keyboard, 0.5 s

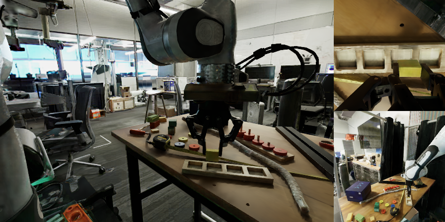R 114 198 422, 1 100 -2, -96 1 27, 31. Camera 259, 0 21 98, 100 2 0

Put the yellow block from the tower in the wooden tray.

> f7 s1 x31
